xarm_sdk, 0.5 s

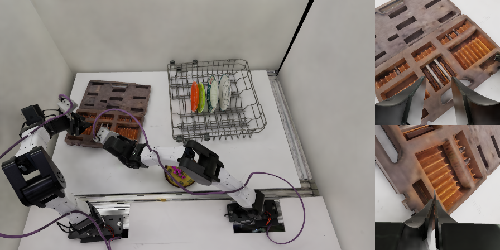R 344 202 64, 78 36 -51, 61 -60 52, 2. L 400 352 157, 64 -66 -39, -72 -70 0, 39. Camera -166 -9 984, 52 -7 -85, -10 -99 2
right.set_servo_cartesian([344.3, 202.0, 63.8, 134.4, -43.7, 80.7])
right.set_gripper_position(23)
left.set_servo_cartesian([400.4, 351.8, 157.1, 179.3, -66.8, -45.3])
left.set_gripper_position(390)

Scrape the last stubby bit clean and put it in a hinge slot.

right.set_servo_cartesian([344.4, 193.2, 57.5, 138.7, -41.3, 79.1])
right.set_gripper_position(0)
left.set_gripper_position(399)
